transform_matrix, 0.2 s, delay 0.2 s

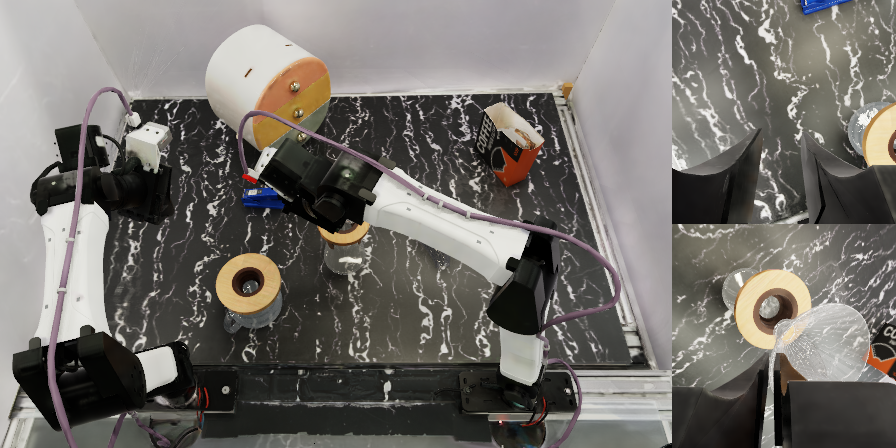R 249 23 242, 55 20 -81, 78 -47 42, 5. L 278 327 221, 62 -24 -75, -36 -93 0, 29. Camera -210 -15 952, 52 4 -85, 1 -100 -4
right matrix: 0.299 0.777 0.554 0.249 0.860 -0.472 0.197 0.023 0.414 0.417 -0.809 0.242; gripper: 0.005
left matrix: 0.699 -0.357 0.620 0.278 -0.267 -0.934 -0.237 0.327 0.663 0.000 -0.748 0.221; gripper: 0.029

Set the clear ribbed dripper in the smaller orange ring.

right matrix: 0.275 0.784 0.557 0.254 0.854 -0.466 0.234 0.035 0.442 0.411 -0.797 0.245; gripper: 0.000
left matrix: 0.698 -0.358 0.620 0.279 -0.267 -0.934 -0.239 0.327 0.664 0.001 -0.747 0.221; gripper: 0.028
